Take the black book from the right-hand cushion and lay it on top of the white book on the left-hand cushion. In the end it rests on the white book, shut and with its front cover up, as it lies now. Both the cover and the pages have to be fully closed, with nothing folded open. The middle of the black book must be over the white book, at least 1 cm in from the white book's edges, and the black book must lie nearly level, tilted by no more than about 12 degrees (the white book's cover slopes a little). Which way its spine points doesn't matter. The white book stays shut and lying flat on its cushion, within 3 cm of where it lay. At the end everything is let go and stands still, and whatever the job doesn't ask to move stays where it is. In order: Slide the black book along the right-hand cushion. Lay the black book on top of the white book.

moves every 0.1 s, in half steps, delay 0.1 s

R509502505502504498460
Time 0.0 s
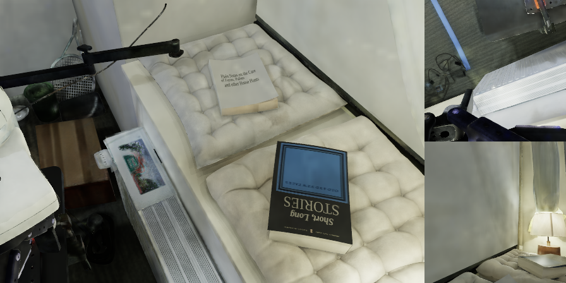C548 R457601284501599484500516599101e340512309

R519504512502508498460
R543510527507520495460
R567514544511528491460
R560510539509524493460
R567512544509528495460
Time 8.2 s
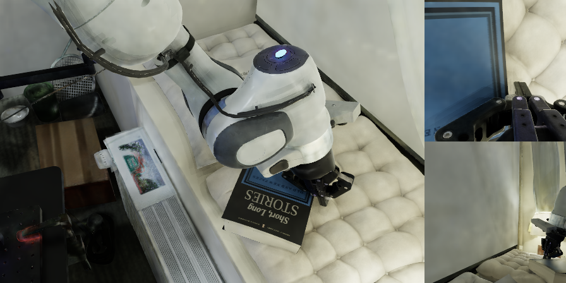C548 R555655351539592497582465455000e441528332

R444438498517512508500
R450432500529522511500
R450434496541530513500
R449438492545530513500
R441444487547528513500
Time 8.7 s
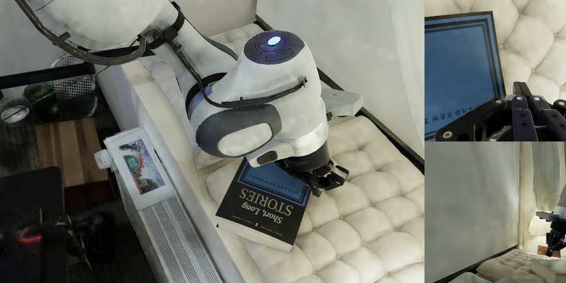C548 R551646352537593505576473441000e436522327

R433450488547528513500
R427456488547528513500
R423462489547526511500
R419466489547526511500
R417470488545526509500
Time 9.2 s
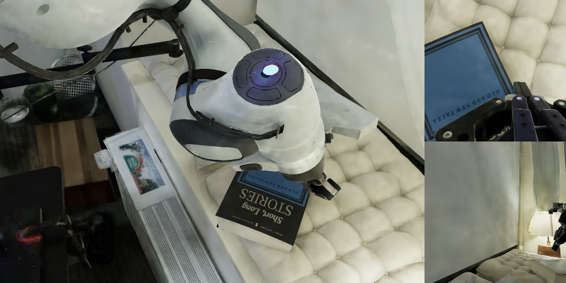C548 R544639349536589527560500420000e431516316

R419472489545526509500
R419470489545526507500
R421470491545526507500
R425468489546526505500
R426468492546526505500
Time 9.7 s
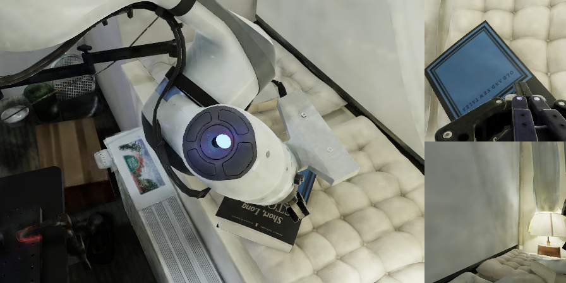C548 R534637346539582543541527413000e425512310

R428468492546528503500
R428470492546528503540
R428472492546528501540
R431474490546528501540
R433474488546530501540
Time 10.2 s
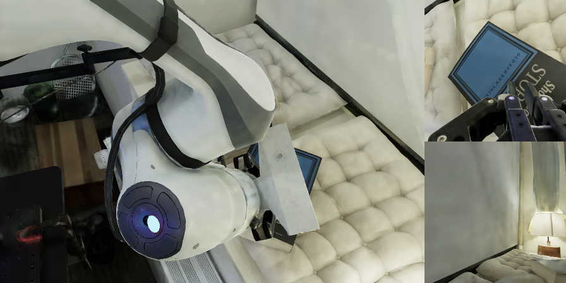C548 R524636343545570556521553418024e418508307

R435476486546532499540
R437478485546532499539
R439482485545532497528
R442482483545534497518
R444484481545536497507
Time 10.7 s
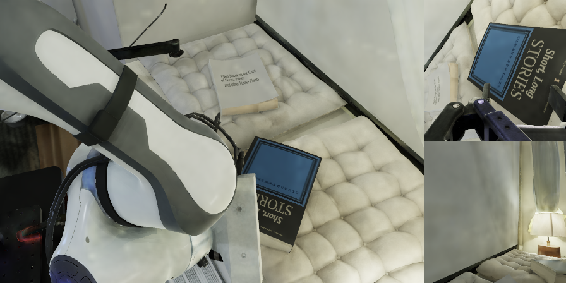C548 R515637341553556564504573432070e415507306

R446484482545536497500
R446484480543536497500
R448484476543536497500
R464480480529528495500
R468482480527526495500
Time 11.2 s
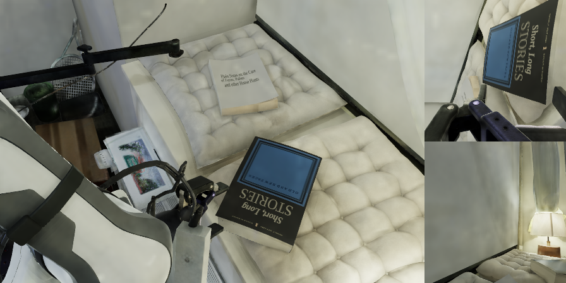C548 R505639338565540565488590457074e414507303

R474482483525526495500
R476484485527526495500
R482486486521522496500
R486486484519520496500
R488486484517520496500
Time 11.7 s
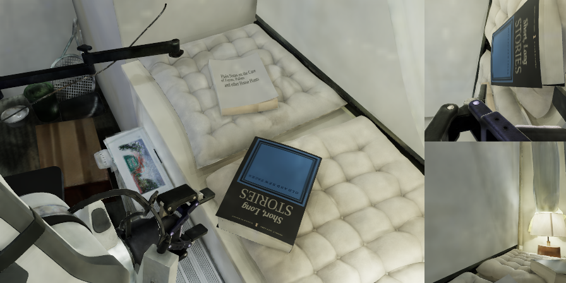C548 R501639337571533563483594470074e414507301

R488486483519520496500
R486488482519520496500
R484488482519520496500
R490488483515518496500
R496486485511514495500
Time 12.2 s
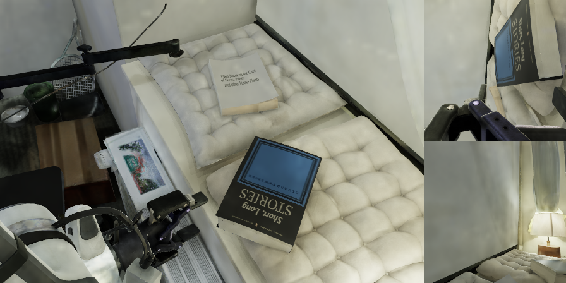C548 R498639336575527561480596481074e415508299

R502484486505512494500
R504484486503510494500
R503482488503510494500
R503482488503510494500
R501486490500508496500
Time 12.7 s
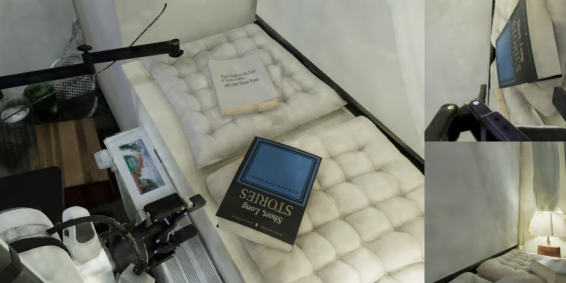C548 R498639336577525559480597485074e416508298

R499488494
R498490498
R498490500
R498494502
hold
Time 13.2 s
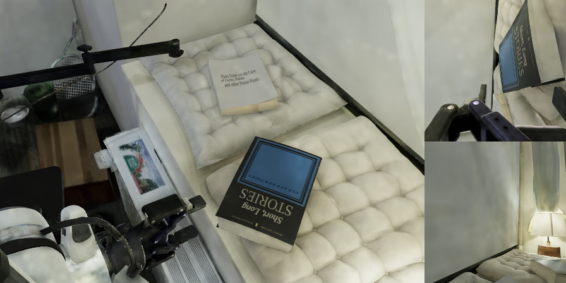C548 R498637334579524557480597486074e415508299

hold
hold
hold
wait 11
R504522502502498498500
R505538507502498496500
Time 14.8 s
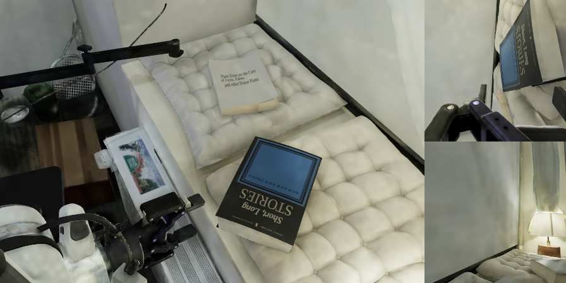C548 R497637335579524557481597485074e415508298

R509562511505496493500
R515580514509496489500
R518588516512496487500
R522592519514494487500
R531572528511494489500
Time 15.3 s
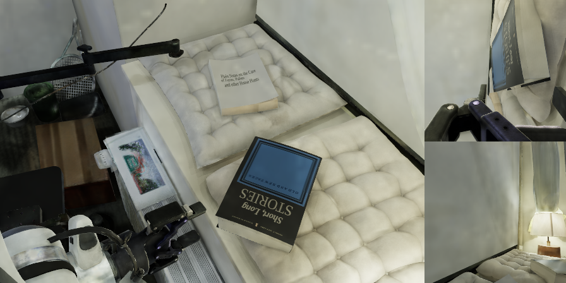C548 R499648337579520558484598487074e428518290

R542550533509494489500
R548526540507494489500
R548508542507494491500
R540498539505494493500
R535496532505496494500
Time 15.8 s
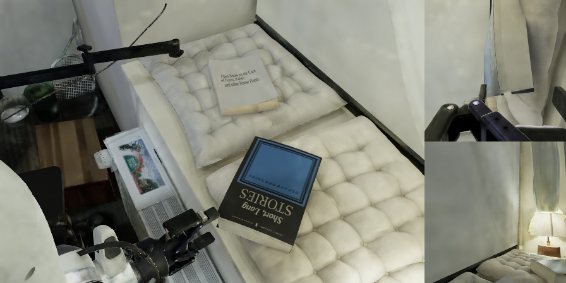C548 R506655342579514560489599491074e439530283

R527496525503498494500
R524498521
R520500518
R515502514
R515502514
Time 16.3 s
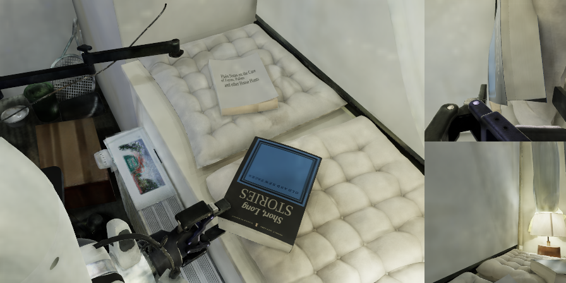C548 R510654345579512560491599492074e441531284

R516502516
R516502516
R512502516
R509504511
R505506509500500500460
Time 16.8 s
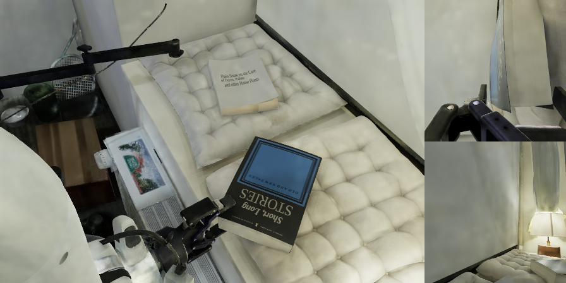C548 R512654347579511560492599493074e442532285

R503506506500500500460
R503506506500500500460
R503504506500498500460
R503502506500498500460
R503500506500498500460
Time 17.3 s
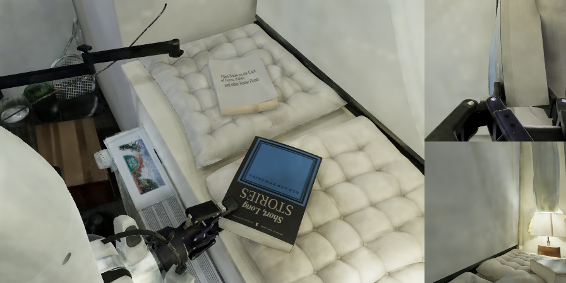C548 R512655347579512560491599493045e442532285

R503500506500498500460
R502500504500498500460
hold
hold
hold
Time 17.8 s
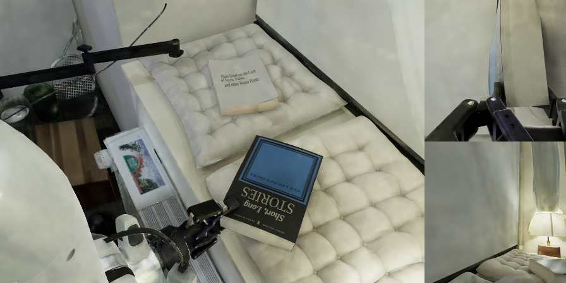C548 R512655347579511560492599492045e442532286

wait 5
R498476502
R498454502
R499414510504490496490
R502376516507484493490
R506352535509476489460
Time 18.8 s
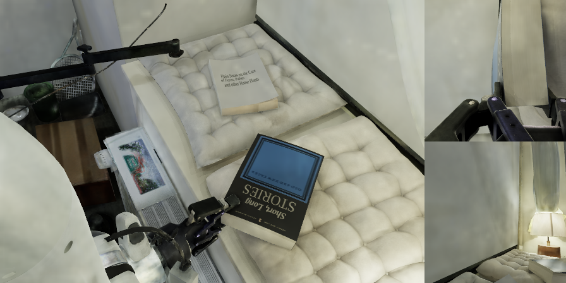C548 R513652348578510561491599494043e441530287

R508338551510470487460
R510360570510466487460
R513388582507462489460
R512420572505466491490
R520444573503462492490
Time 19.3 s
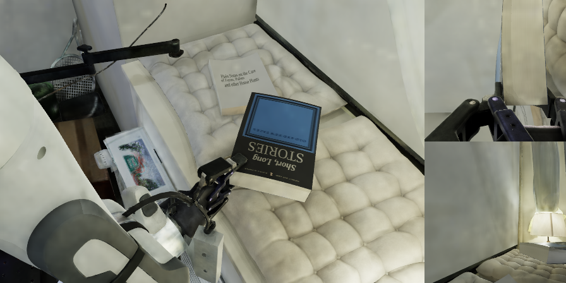C548 R515634360566505575495600498043e434520294

R528458576503460492490
R528464558503466492490
R535470564505464493490
R536474573507460495490
R534476558507466495490
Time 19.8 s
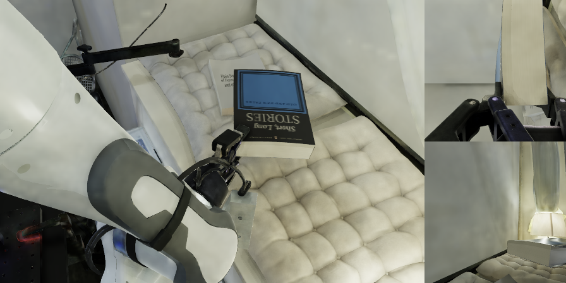C548 R517631374547506588497600495043e436521298

R539476567507464495490
R540476571507460495490
R536476556507466495490
R541476563507464495490
R543478567508462497490
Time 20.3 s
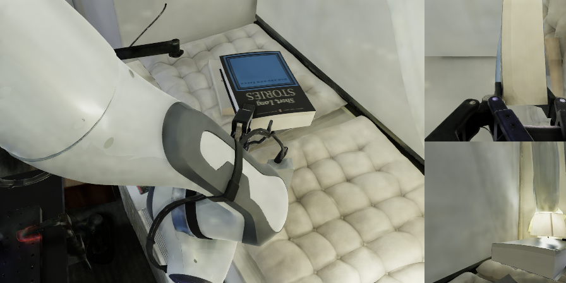C548 R520630388525506597498600495043e443528300

R538478553508468497490
R542478559508464497490
R541480565508460497490
R536478551508466497490
R540480555509472495490
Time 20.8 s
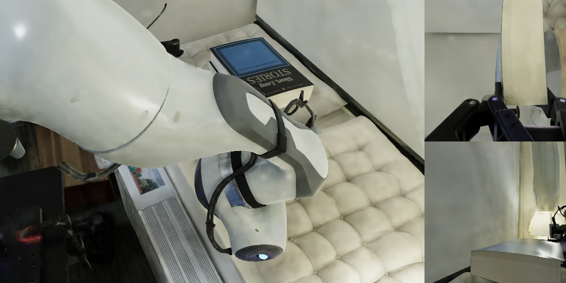C548 R523631401502508600499600492043e450536305

R538484551509478493490
R535486546509480493490
R531482528509486495490
R528488515509490495490
R526492505509492495490
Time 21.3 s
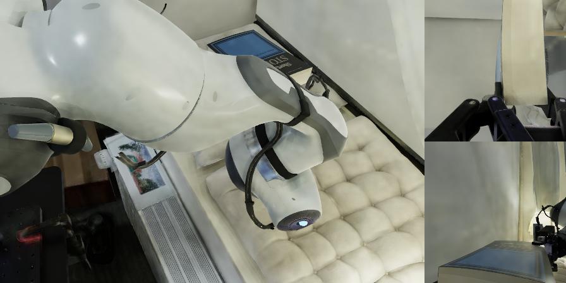C548 R527634414489510599502600491043e456545311

R524496501509494495490
R522494499509494495490
R520492498509494495490
R520488498507494495490
R520486498507496495490
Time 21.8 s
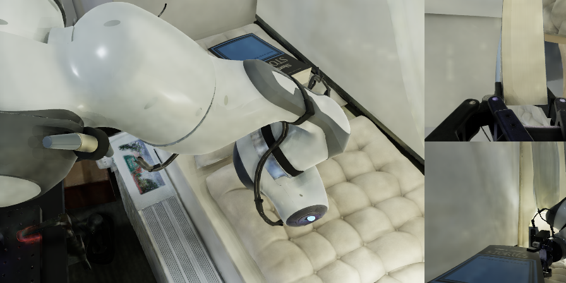C548 R528637416487511599504599490043e458550313

R520486498507496495490
R519486496506496497490
R517482492506498497490
R517480488508498497490
R518476484508500499490
